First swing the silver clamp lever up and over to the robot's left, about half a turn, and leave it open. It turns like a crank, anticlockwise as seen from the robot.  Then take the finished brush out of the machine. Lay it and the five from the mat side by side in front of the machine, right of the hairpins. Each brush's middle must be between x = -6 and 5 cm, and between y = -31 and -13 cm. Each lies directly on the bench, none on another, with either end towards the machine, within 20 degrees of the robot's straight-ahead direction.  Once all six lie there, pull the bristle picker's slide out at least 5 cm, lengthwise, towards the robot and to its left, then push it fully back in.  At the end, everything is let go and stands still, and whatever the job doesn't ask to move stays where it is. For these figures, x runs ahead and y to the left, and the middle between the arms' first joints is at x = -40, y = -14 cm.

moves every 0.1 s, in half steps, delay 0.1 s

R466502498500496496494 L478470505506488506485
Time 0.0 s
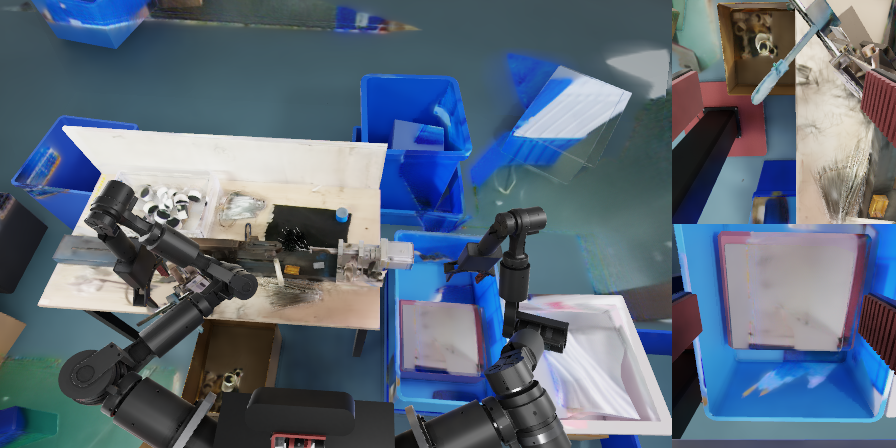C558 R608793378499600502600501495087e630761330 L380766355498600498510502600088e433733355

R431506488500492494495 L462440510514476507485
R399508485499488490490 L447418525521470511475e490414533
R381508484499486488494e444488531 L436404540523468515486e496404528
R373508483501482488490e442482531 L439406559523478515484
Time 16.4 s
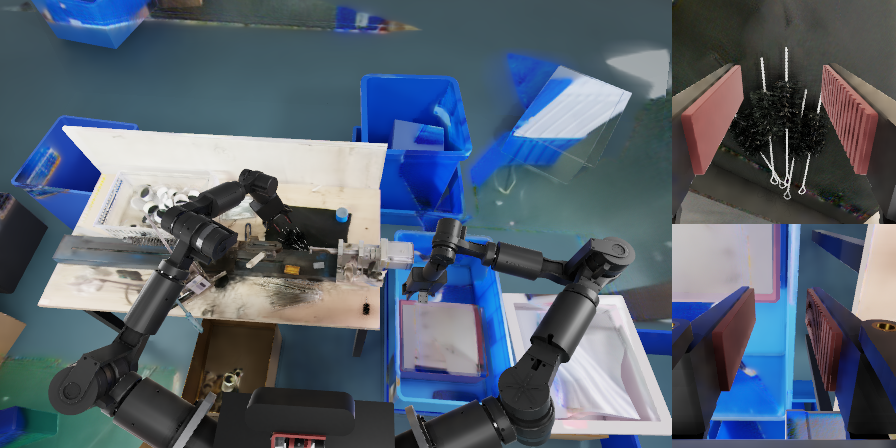C558 R570800367502599511400501505032e647697342 L456818446519597516577475558049e418689365

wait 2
L502514506502498504485
L503526512504498508485
L507532514505498510476
L507534510503498510489
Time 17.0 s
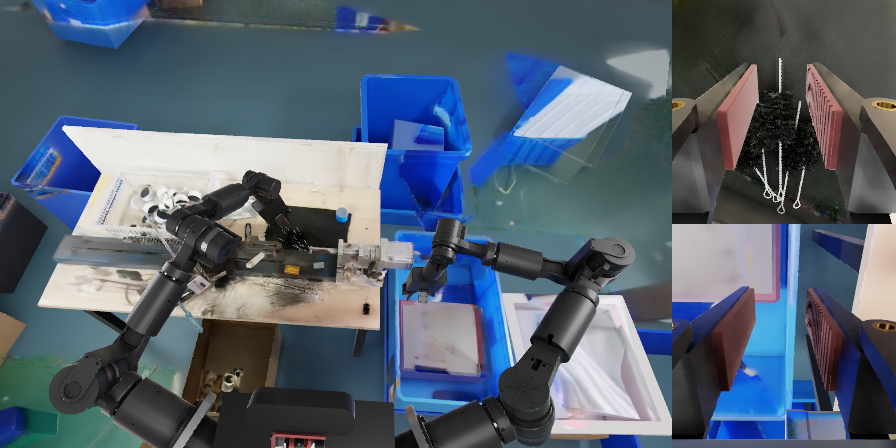C558 R570800367502599511400501505032e647697342 L457821449515597519576476560028e421693364

L504520504502500506492
L500508500
hold
hold
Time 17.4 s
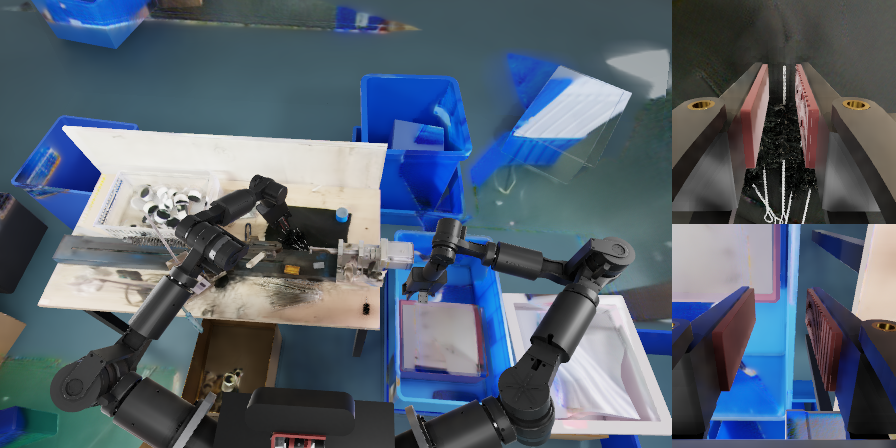C558 R570800367502599511400501505032e647697342 L457825449512597519577478560017e423697364

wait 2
L500502500500500500493
L502504502500500500493
L502504502500500500494
hold
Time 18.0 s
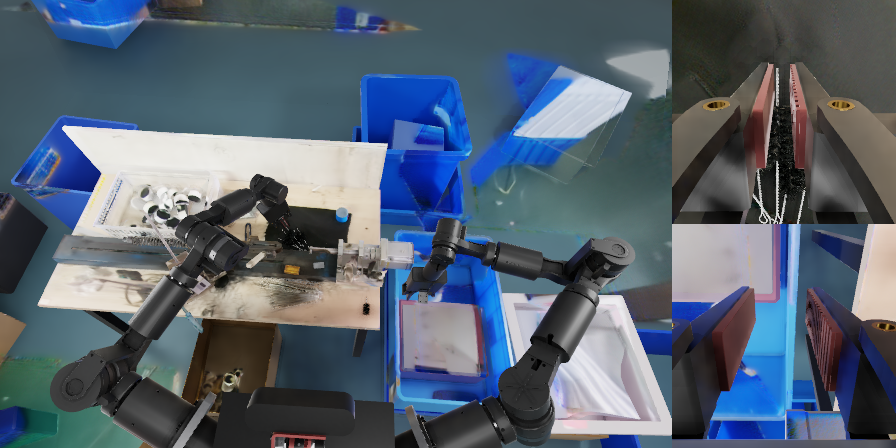C558 R570800367502599511400501505032e647697342 L457824450513597520577478560009e423698364

L500504500
L500504500
L500506500
L500506500
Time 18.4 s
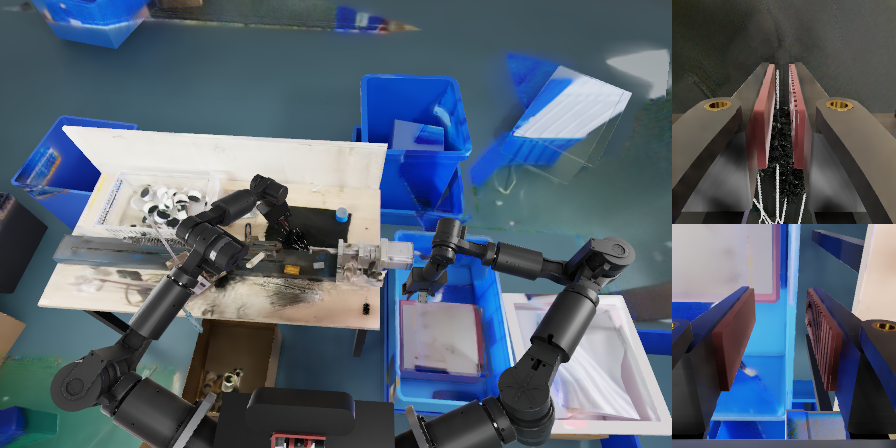C558 R570800367502599511400501505032e647697342 L457825450513597520577478560009e423698364

L502506500
L502504502
L500506502
L500506500
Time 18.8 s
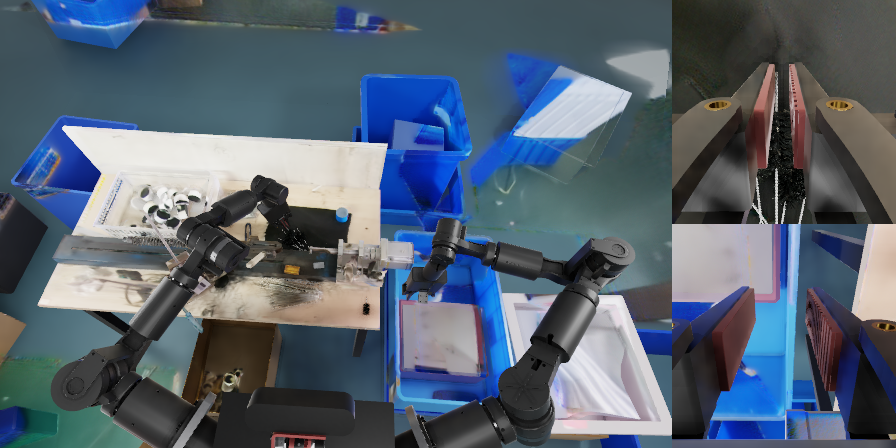C558 R570800367502599511400501505032e647697342 L457826450512597520577478560009e423700364

L500506500
L502504500
L500506500
L500506500
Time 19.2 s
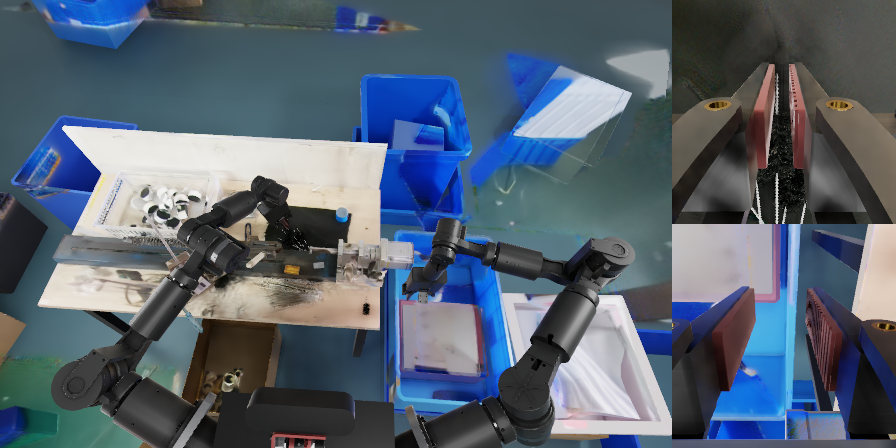C558 R570800367502599511400501505032e647697342 L458827450512597520577478560009e423701364

L500506500
L502506500
L502506500
L500500500
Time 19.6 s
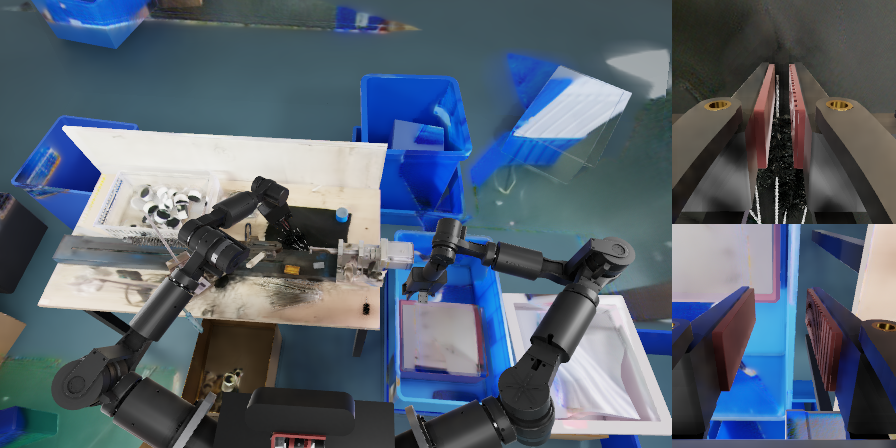C558 R570800367502599511400501505032e647697342 L458828451512597520577478560009e423702364

L500500500
hold
hold
hold
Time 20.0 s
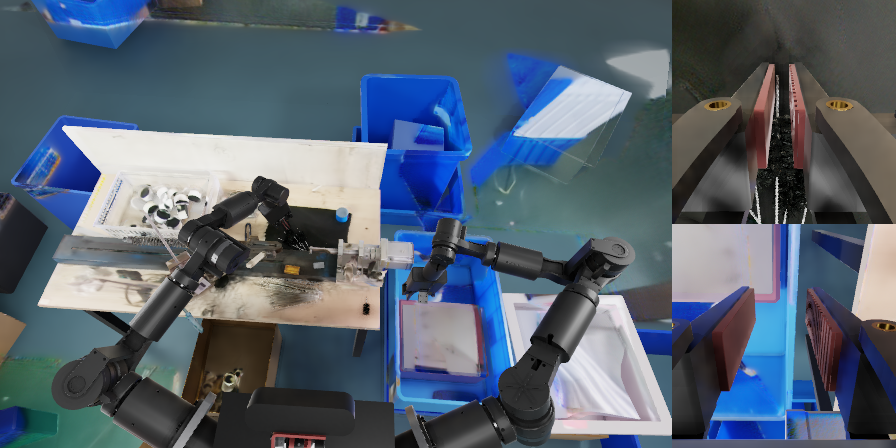C558 R570800367502599511400501505032e647697342 L458828451512597520577478560009e423703364

hold
L500500500500500500491
L500498500500500500491
L498498498500500500504
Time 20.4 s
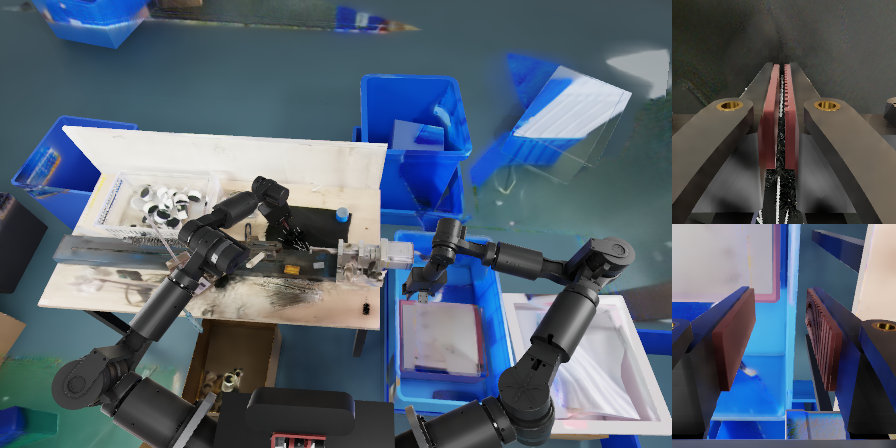C558 R570800367502599511400501505032e647697342 L458828451512597520577478560002e423703364

L500498500500500500505
L500498500500500500505
hold
hold
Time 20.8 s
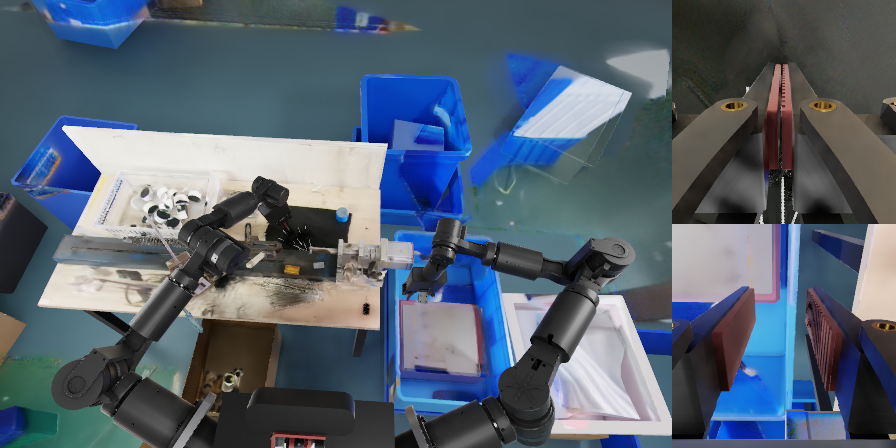C558 R570800367502599511400501505032e647697342 L458828450512597520577478560002e423702364

L492496508
L487492517
L487480517
L489472513
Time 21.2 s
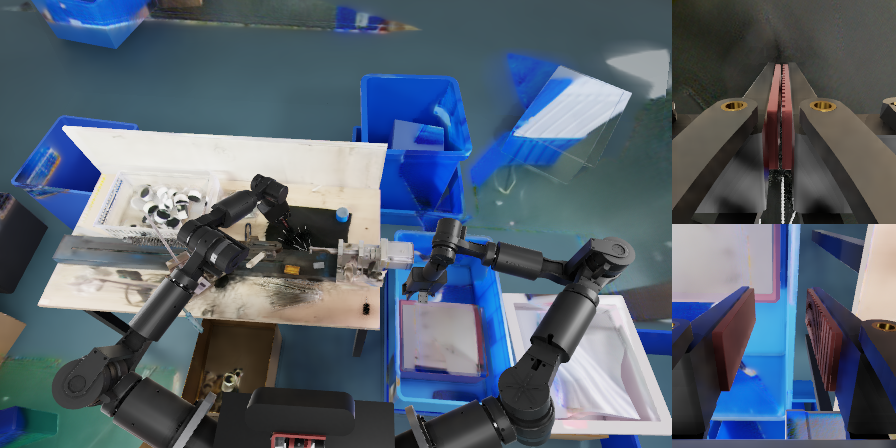C558 R570800367502599511400501505032e647697342 L456827452512597520577478560002e422703365

L492458506
L498442504
L502442504
L502450504
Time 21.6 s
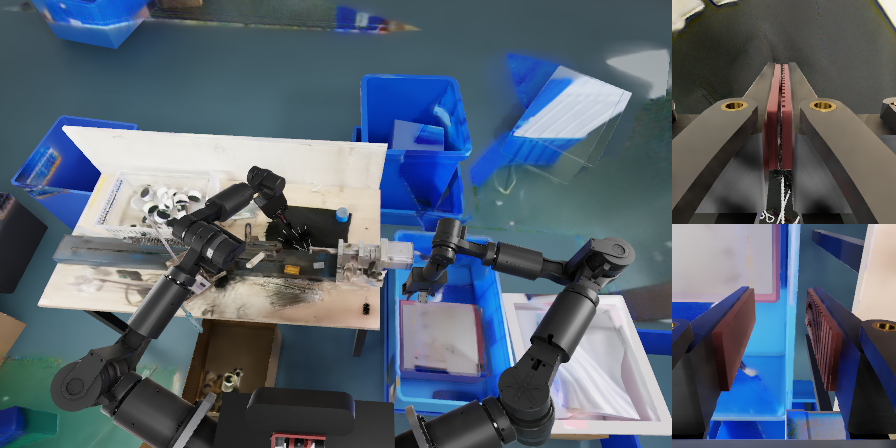C558 R570800367502599511400501505032e647697342 L455818453512597520577478560002e421697365

L500472502
L500490500
hold
hold
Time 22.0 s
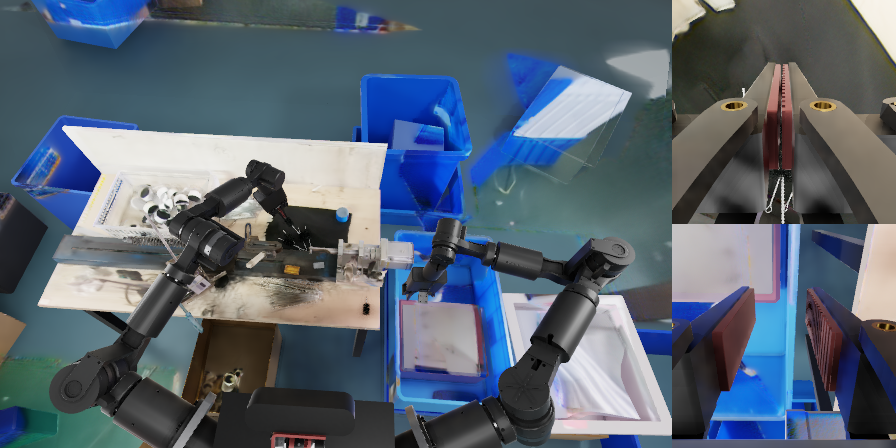C558 R570800367502599511400501505032e647697342 L456813453512597520577478560002e421692364

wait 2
L510468491500502500500
L521436483500504498500
L535406476500506498500
L541386472500506498500
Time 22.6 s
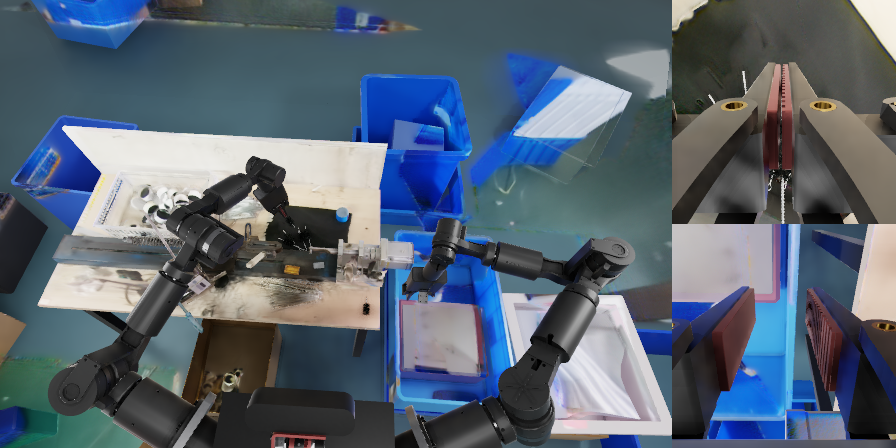C558 R570800367502599511400501505032e647697342 L458805450513597519578478558002e422685362

L546392453500512496500
L549400439502516496500
L554424419500520494500
L555444403500526494500
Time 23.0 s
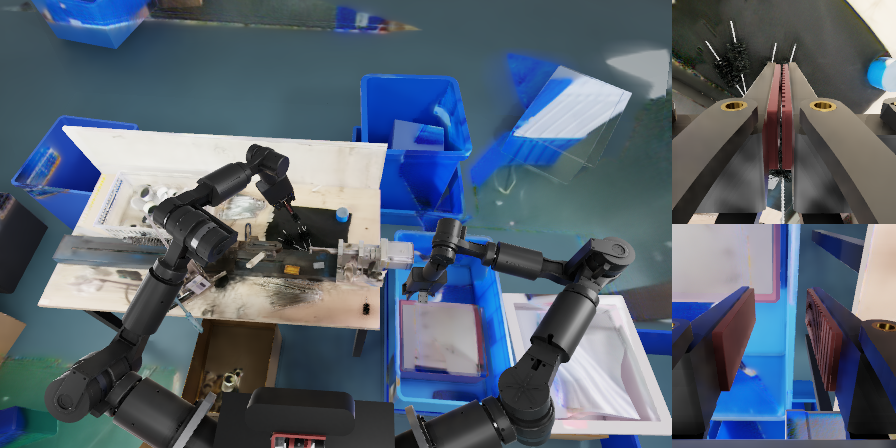C558 R570800367502599511400501505032e647697342 L467784439517597517583476551002e423666354

L554466393500528494500
L548488385500528494500
L550492383500528492500
L550494383500530492500
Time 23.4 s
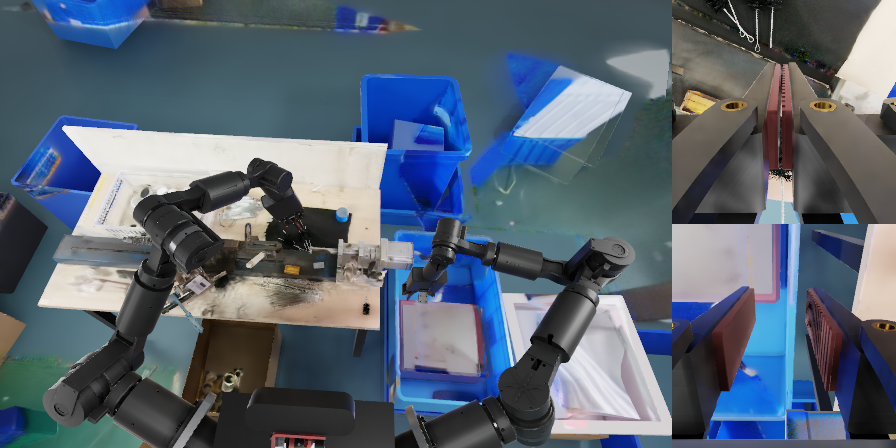C558 R570800367502599511400501505032e647697342 L478779417524596512591473532002e423651344

L550498383498530492500
L550502385498530492500
L558518393500528494500
L567530402500524494500
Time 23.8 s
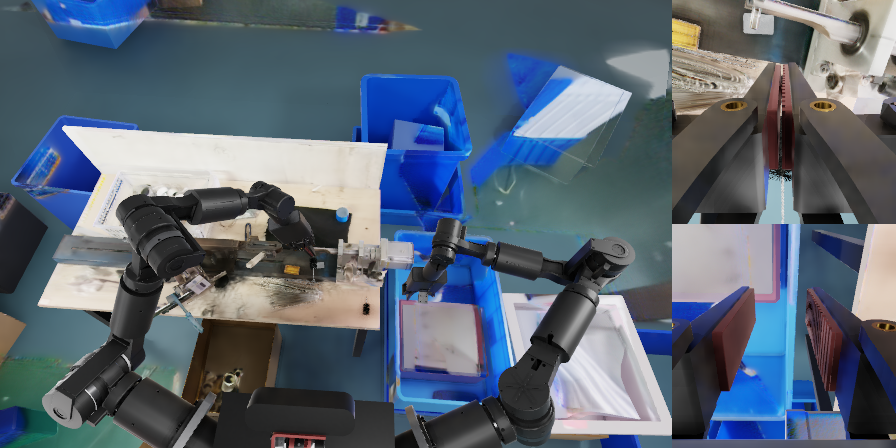C558 R570800367502599511400501505032e647697342 L489780393532595505594468512002e421644339

L574554422500518496500
L577572440498514498500
L578588460498508498500
L577596478
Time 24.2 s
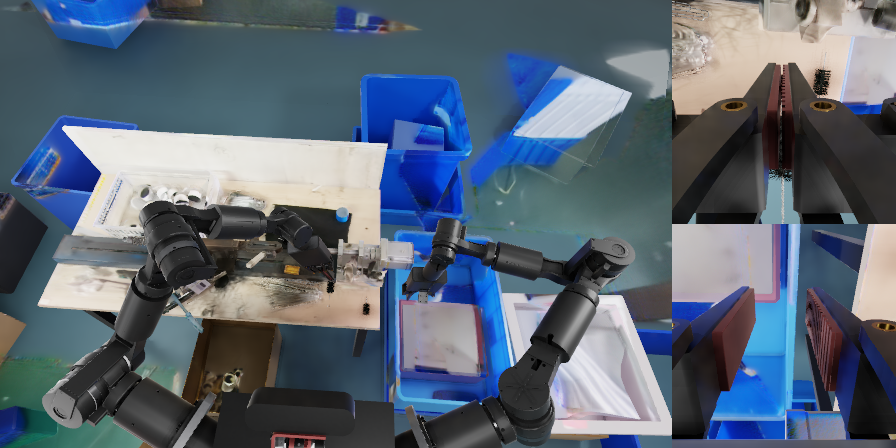C558 R570800367502599511400501505032e647697342 L507793378536593501593464500002e432652339

L575602486
L575602488
L564600491
L554596491
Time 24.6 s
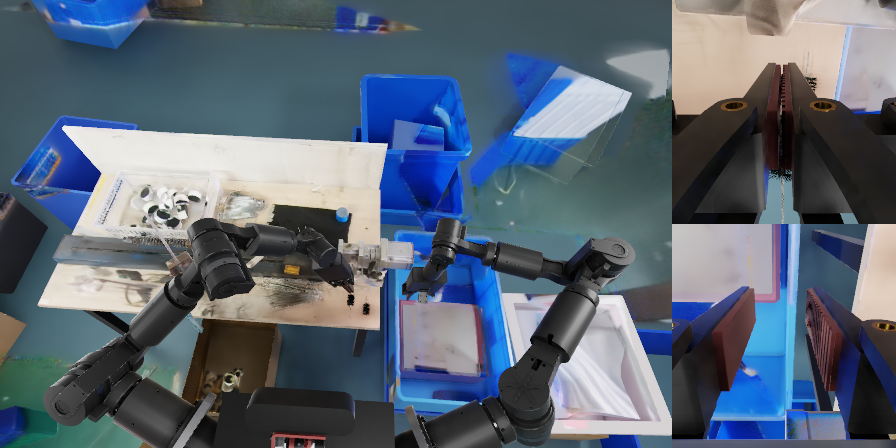C558 R570800367502599511400501505032e647697342 L521811376536593500593464500002e444667341

L532580496e521578519
L518568501e505566524
L506538500
L500512498
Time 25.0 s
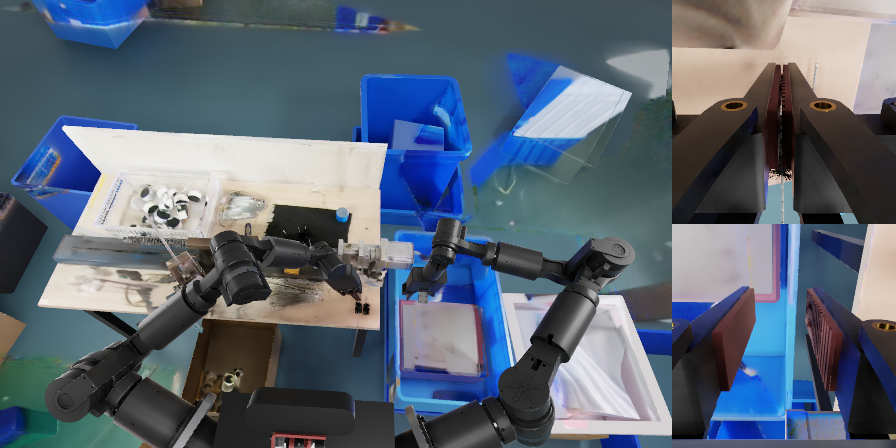C558 R570800367502599511400501505032e647697342 L527826376536593500593464500002e449682344

hold
hold
L500500500500502500510
L500500500500502500510
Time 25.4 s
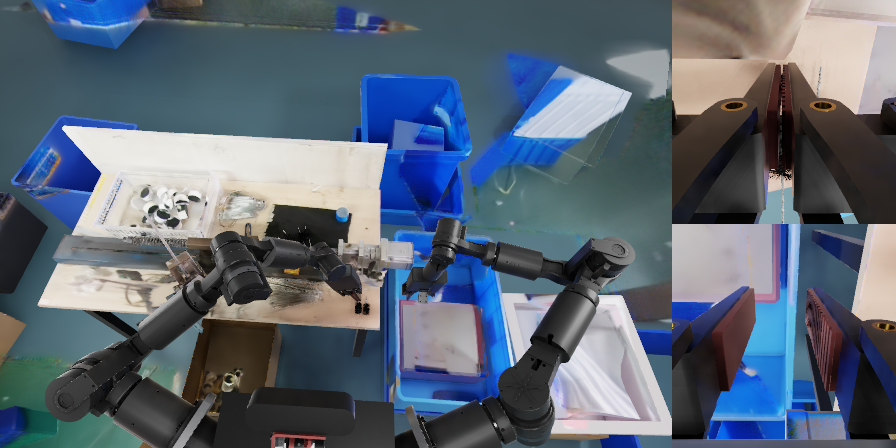C558 R570800367502599511400501505032e647697342 L527827376536593500593464500003e449683344

L500500500500500500508
hold
hold
hold
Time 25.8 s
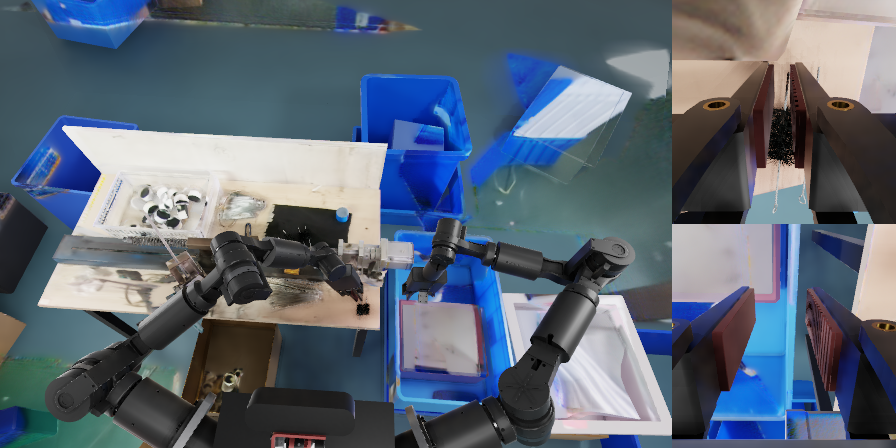C558 R570800367502599511400501505032e647697342 L527827376536593500593464500010e448682344

hold
L488468499
L476434497
L452408503500500500508
L434394508502500500508
L426388510502498500511
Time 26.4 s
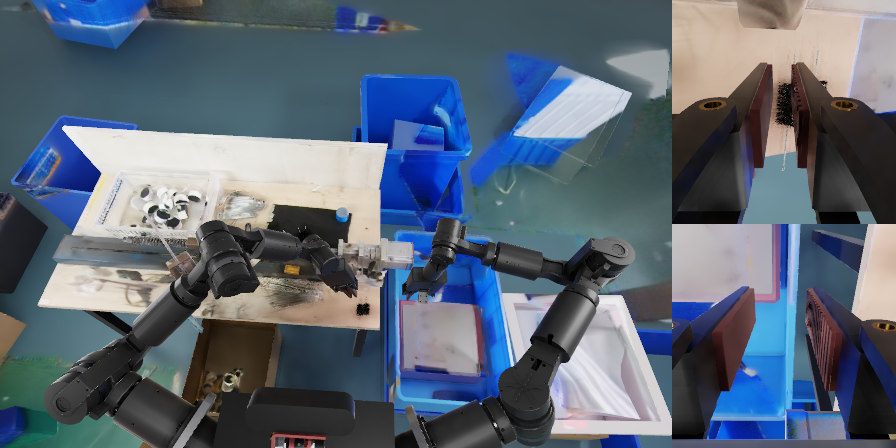C558 R570800367502599511400501505032e647697342 L517811376535594500594465499016e440667343

L424386510500498500507e410402499
L423392522500496500510e406418501
L422394536500494498508
L421414562498486500511
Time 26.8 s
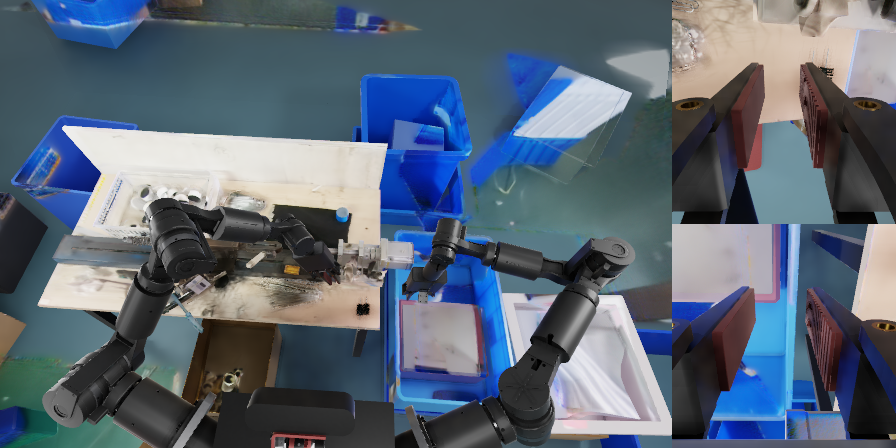C558 R570800367502599511400501505032e647697342 L503791379534594500594466501024e426651343

L420434582498478504508
L427460600498472506510e474494505
L436480614498468506507
L440492621498466506509
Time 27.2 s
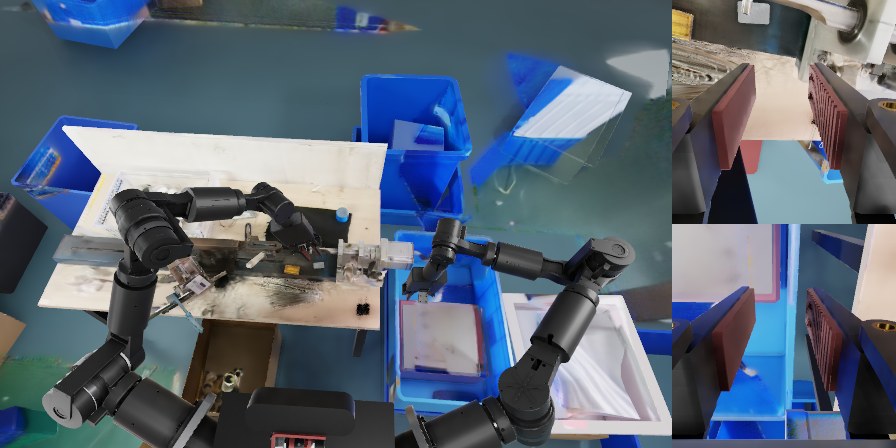C558 R570800367502599511400501505032e647697342 L487779397531595505594469517035e416646344

L440500621498466508507
L440508619496468508509
L438514618496468508507
L431540604498468508507
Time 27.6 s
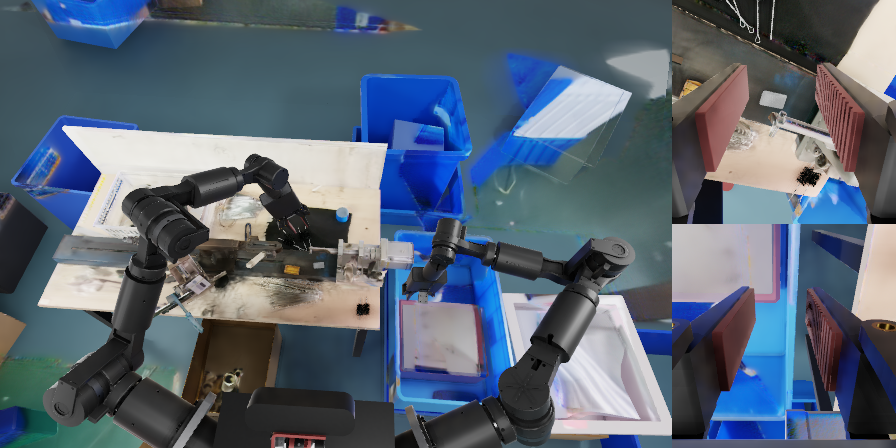C558 R570800367502599511400501505032e647697342 L475779422524597510588474541043e416655351

L429562594498470506505
L430588568496474506500
L430606548498478506500
L441612529498482504500
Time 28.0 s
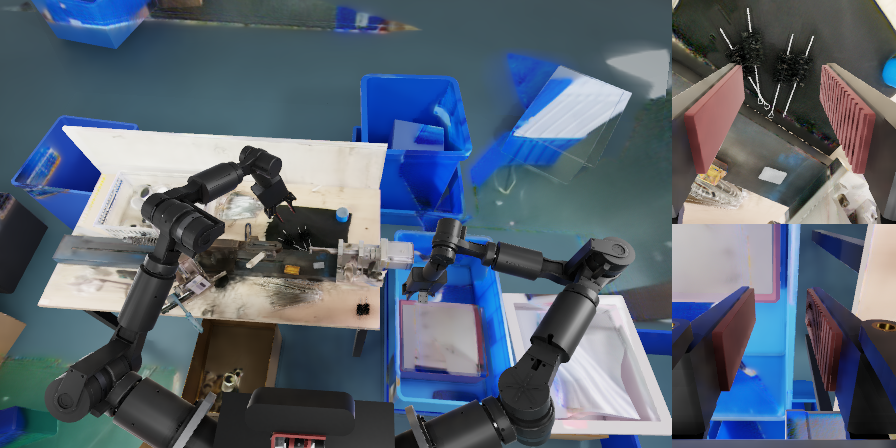C558 R570800367502599511400501505032e647697342 L460793439517598513578479559047e416671360

L453612519498486504500
L477584511498494502500
L494560506
L502542504
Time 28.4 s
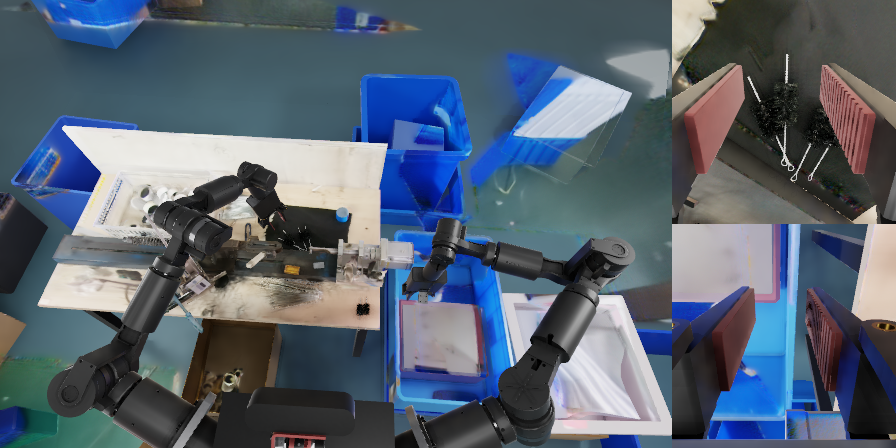C558 R570800367502599511400501505032e647697342 L452813444514598513573481565047e416685365

L504536502
L502520502
L500506500
hold
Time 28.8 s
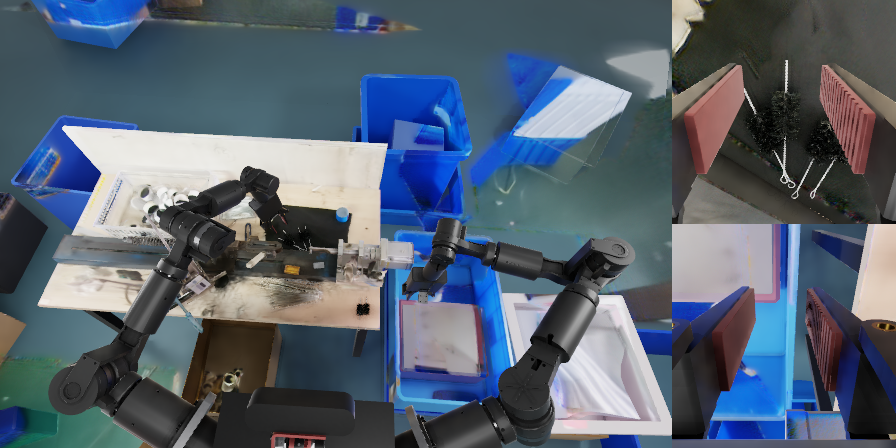C558 R570800367502599511400501505032e647697342 L453818444514598512574481565047e416690366

hold
hold
L504516502500500500484
L508532506502500500484
L510536503502502498475
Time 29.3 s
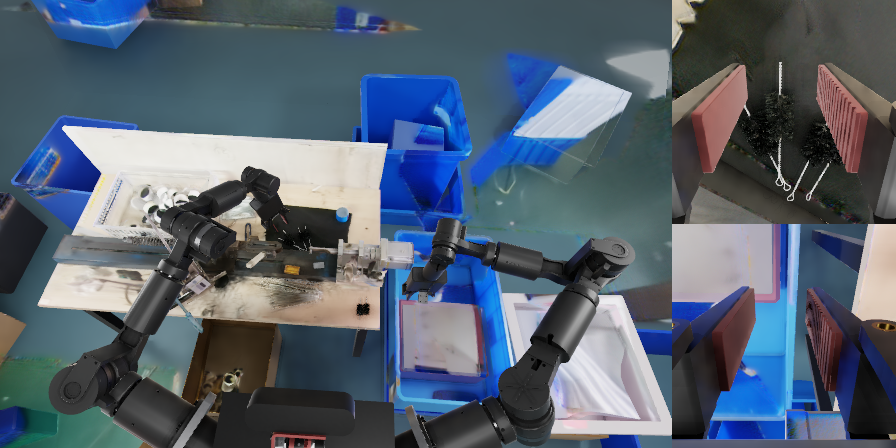C558 R570800367502599511400501505032e647697342 L454819445514598513574480565036e417691366

L510536501502502498489
L506532504500500500492
L504530504
L502518502
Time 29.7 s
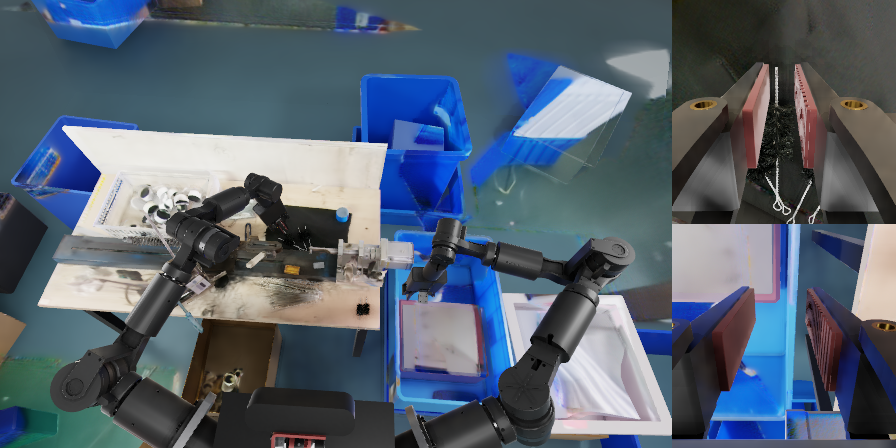C558 R570800367502599511400501505032e647697342 L455826446515598514574479564016e417697367

L500506498
hold
hold
hold
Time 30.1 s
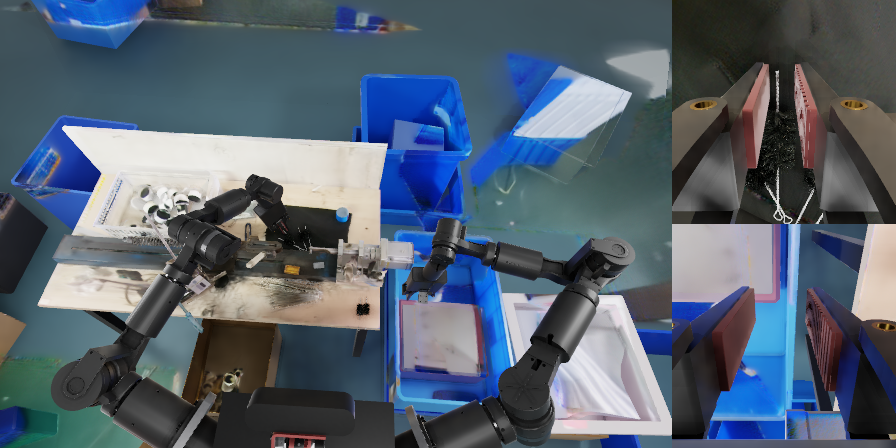C558 R570800367502599511400501505032e647697342 L456828446515598514574480564016e417700367

hold
L500498500500500500490
L500498500500500500490
L500498500500500500494
L500498500500500500505
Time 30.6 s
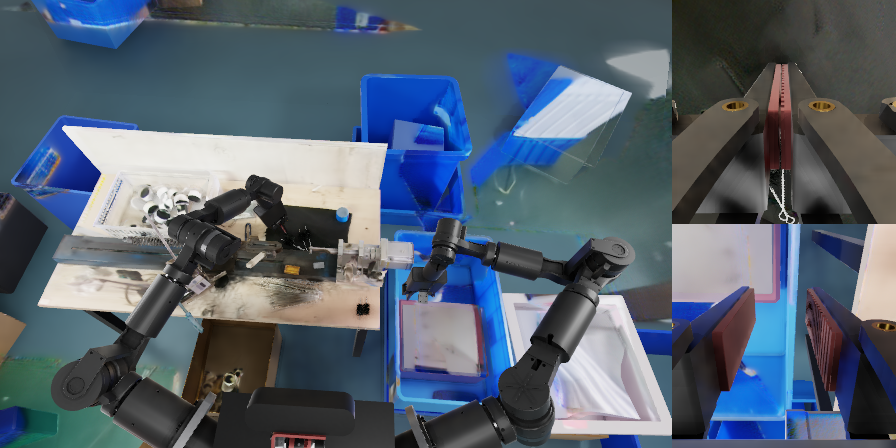C558 R570800367502599511400501505032e647697342 L455828446515598514574480564001e417700367

L492490506
L487480515
L489458513
L494440506
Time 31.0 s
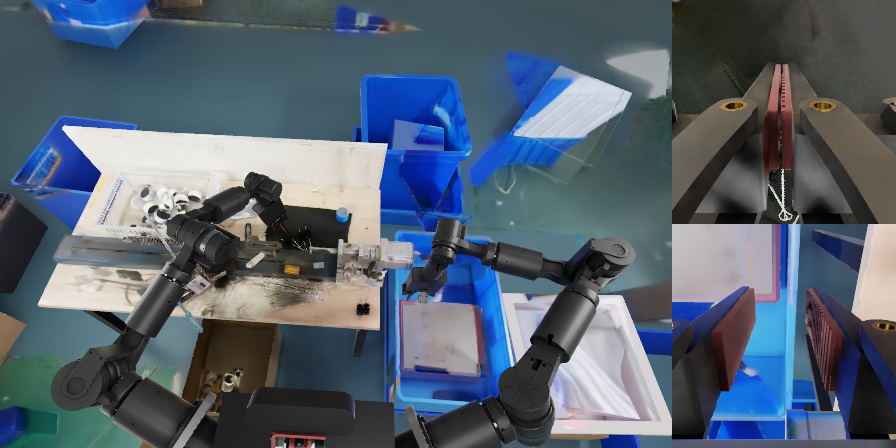C558 R570800367502599511400501505032e647697342 L454824447515598513574480564002e416697367

L500434504
L500436504
L500464502
L500488502
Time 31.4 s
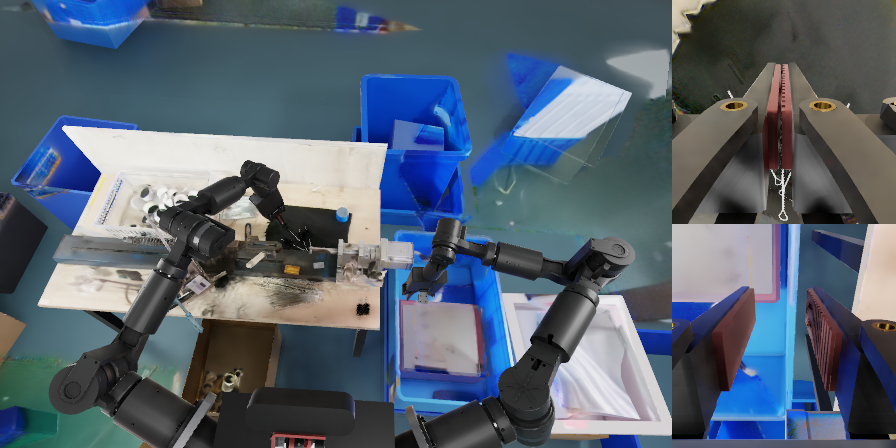C558 R570800367502599511400501505032e647697342 L454812448515598514574480564002e416690366

hold
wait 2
L511468489500502498500
L523436481500504498500
L537404474502508498500
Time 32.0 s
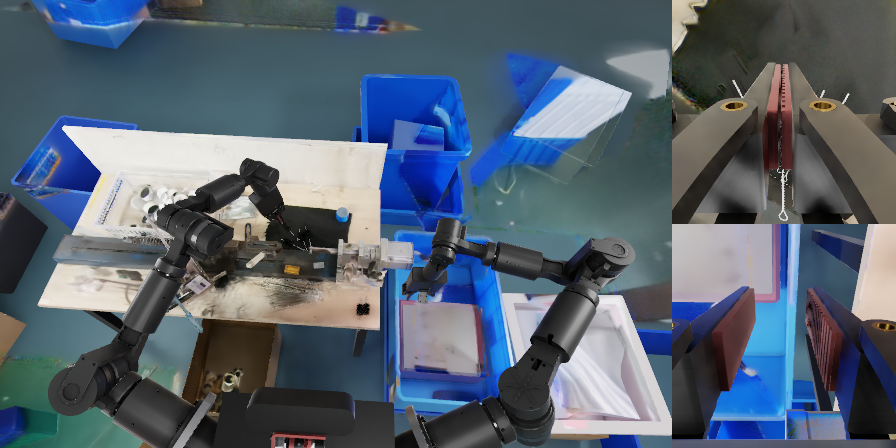C558 R570800367502599511400501505032e647697342 L455809446515598513574480564002e416685365

L544386470502510498500
L549392449502514498500
L555400437504518496500
L555426415502526496500
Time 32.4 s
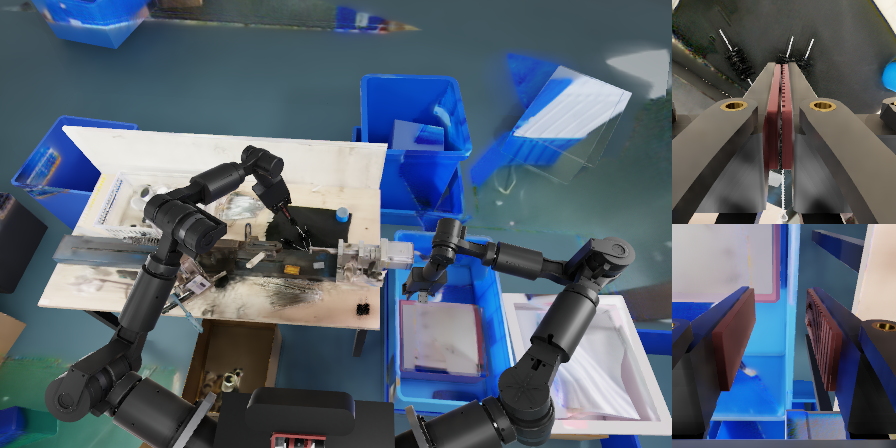C558 R570800367502599511400501505032e647697342 L464788437518598513579478557002e417668358

L559448401502532494500
L558470389502534492500
L554486385504536492500
L552494383504536494500
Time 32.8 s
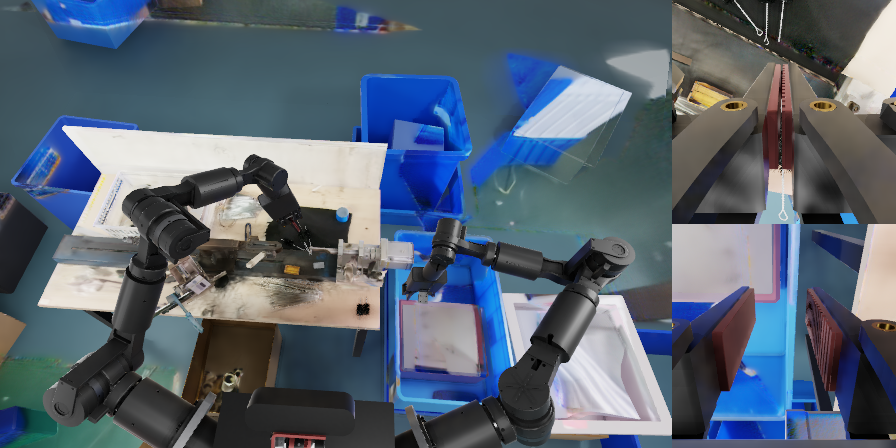C558 R570800367502599511400501505032e647697342 L476779416525597509590474536002e416652349

L552496383502536494500
L558508387502534494500
L562520390502534494500
L567542408502528494500
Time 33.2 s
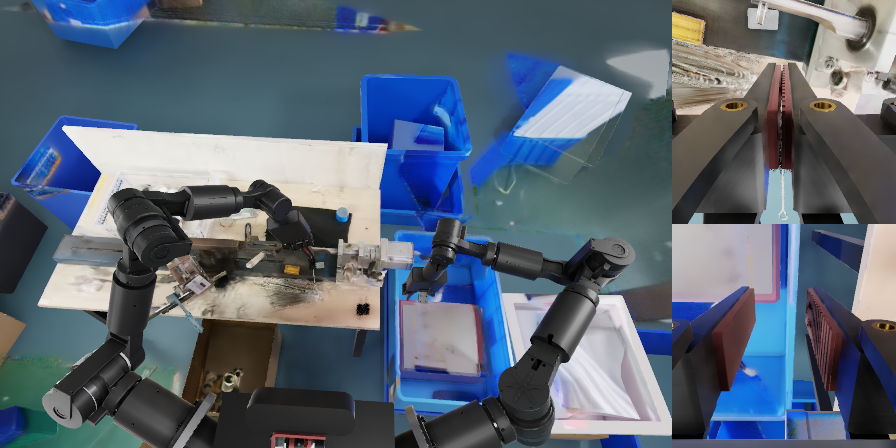C558 R570800367502599511400501505032e647697342 L489781389532595502594468508002e417646343

L572562422500522496500
L573584446500514498500
L572600466500508500500
L571608480
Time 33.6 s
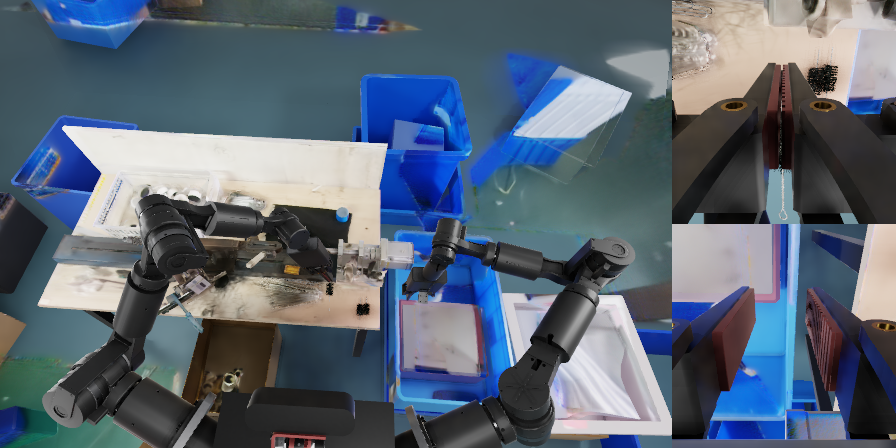C558 R570800367502599511400501505032e647697342 L503793378534594499594466497002e426652344

L567610486
L558608491
L550602493
L532586496
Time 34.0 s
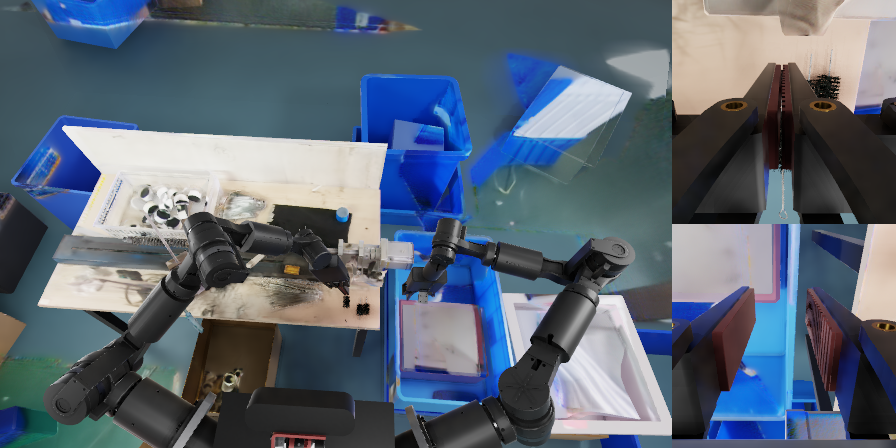C558 R570800367502599511400501505032e647697342 L517815376534594499594466496002e440669346

L516570501
L506540500
L500512500
L500500500e492502506
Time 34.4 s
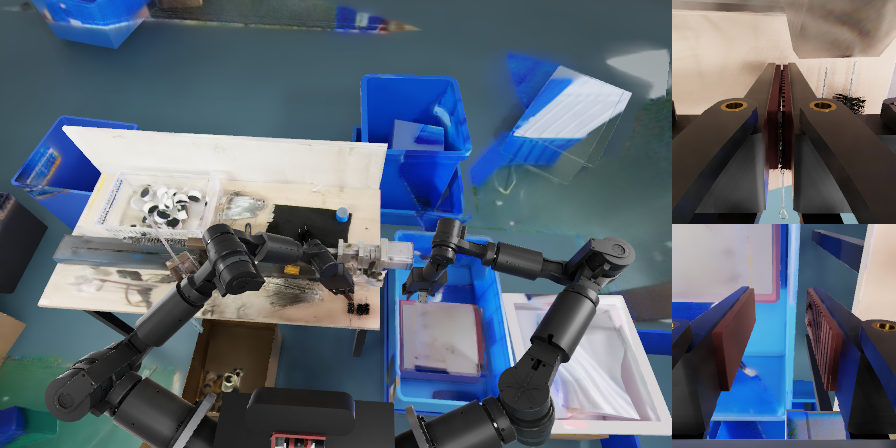C558 R570800367502599511400501505032e647697342 L520827376534594498594466496002e445681347

Le492500506
hold
hold
hold
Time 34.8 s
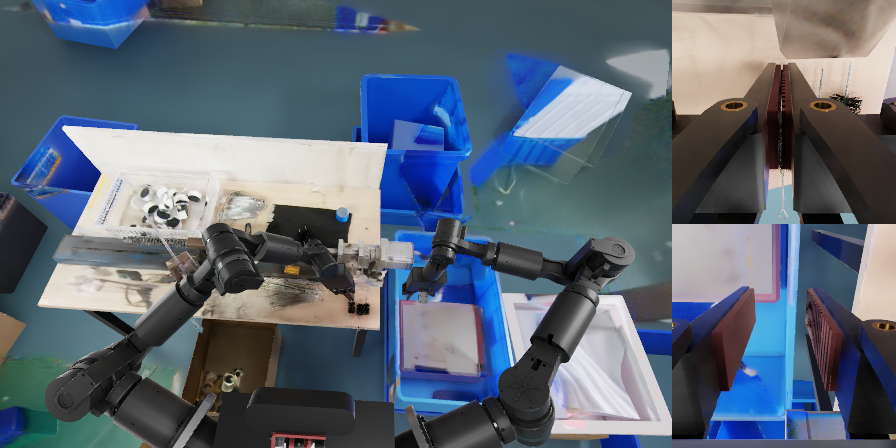C558 R570800367502599511400501505032e647697342 L521826376534594499594466496002e444681348

hold
L500500500500500500511
L500500500500500500511
L500500500500500500508
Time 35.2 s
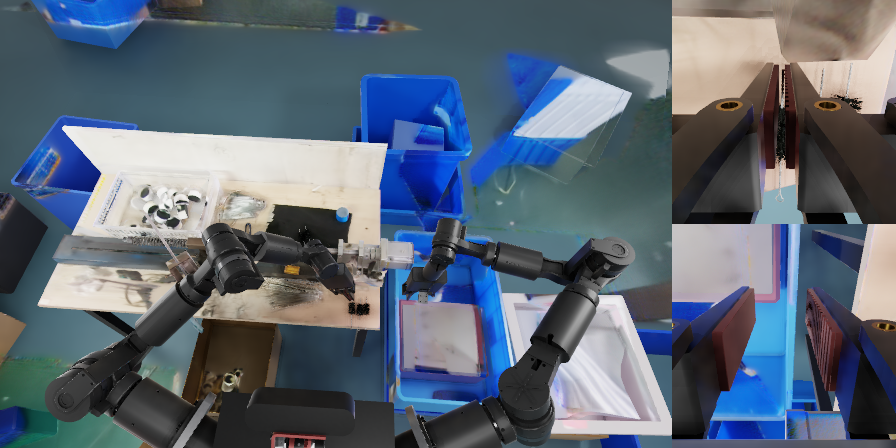C558 R570800367502599511400501505032e647697342 L521826376534594499594466496007e444681348

hold
hold
hold
hold
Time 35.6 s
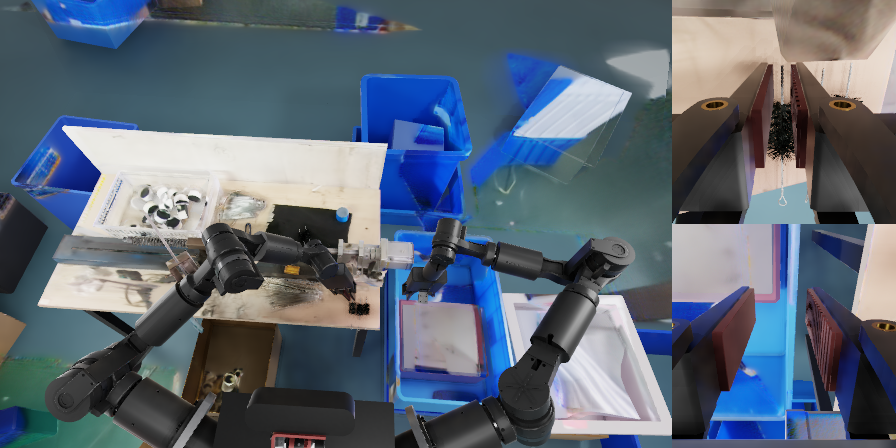C558 R570800367502599511400501505032e647697342 L521826376534594499594466496011e444680348

L488468499
L478438495
L460410502500500500507
L446392507500500498507
L439386511502498498510
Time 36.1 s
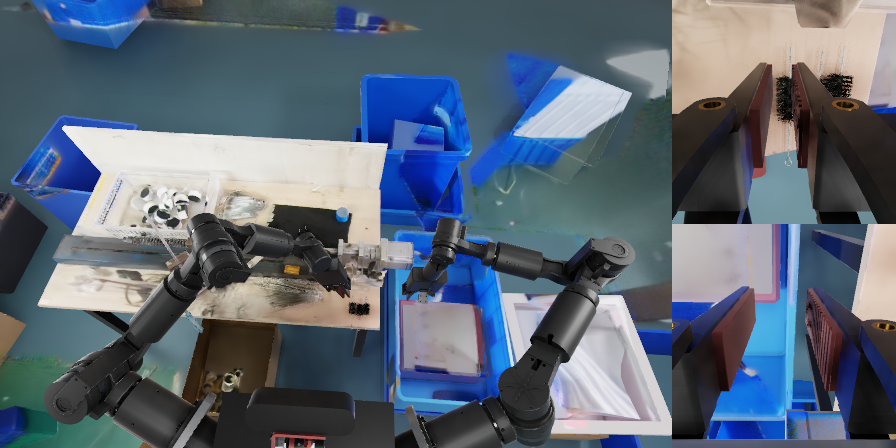C558 R570800367502599511400501505032e647697342 L514814376533594498594467496014e438668347

L439386513502498500507
L435392524500494502511
L432398538498488502508e421436488
L431416564498476504511e437456491
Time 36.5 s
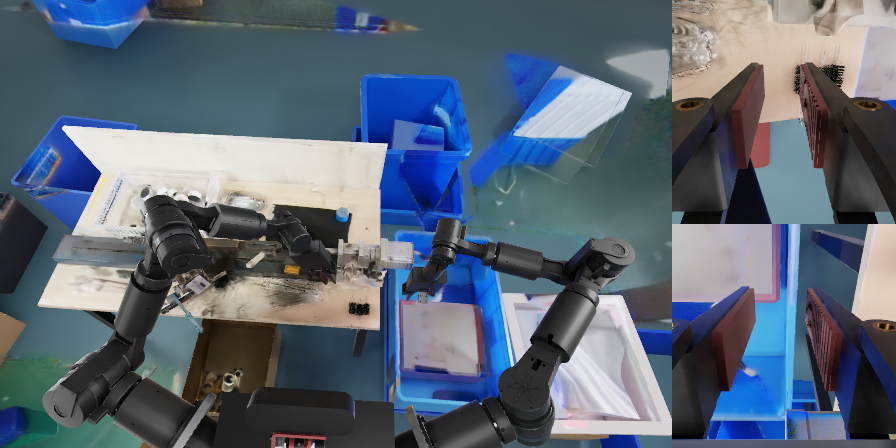C558 R570800367502599511400501505032e647697342 L500791379532595499595468499024e424651344

L432434584496466506508
L437458602496458508511
L440478611495454510507
L442494615495452510509
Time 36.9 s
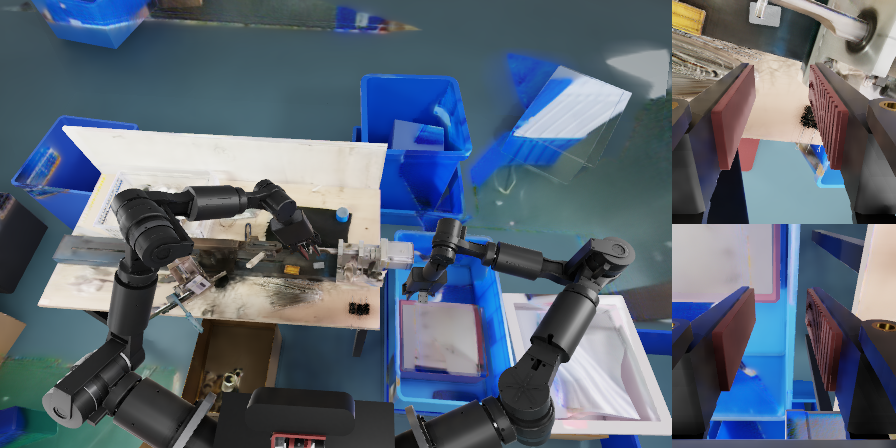C558 R570800367502599511400501505032e647697342 L486779397527596504593473526035e416647344

L446502615495450512506
L444510613495450512509
L440516613495450512507
L437542598495452512508
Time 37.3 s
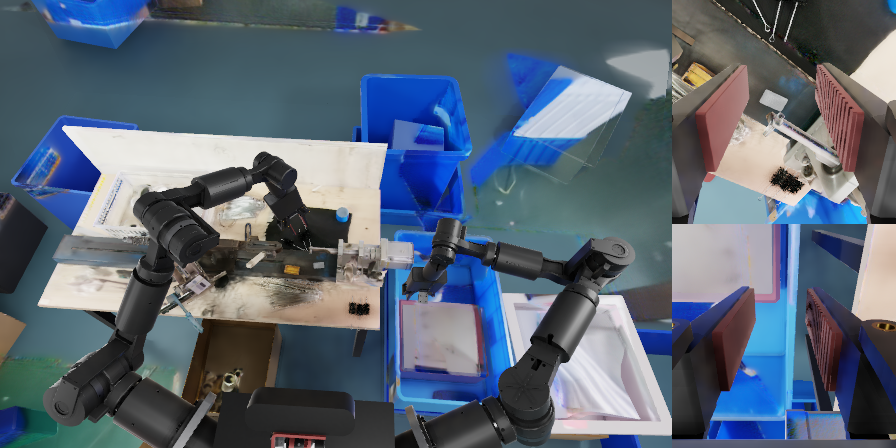C558 R570800367502599511400501505032e647697342 L474779421516598508578482561043e421658350

L430570578493452512505
L430596546495460510500
L435610524496468508500
L446610505496476506500
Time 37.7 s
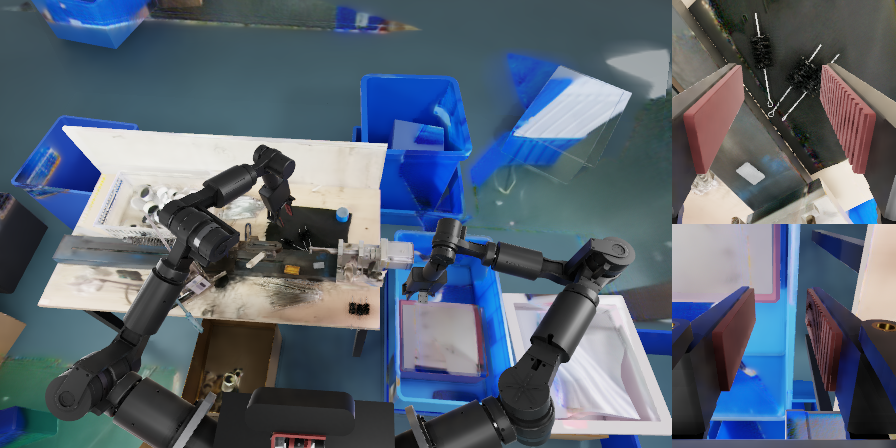C558 R570800367502599511400501505032e647697342 L460794435506600508554490583048e423676359

L460604500496484504500
L478578499498492502500
L492556498
L500538502
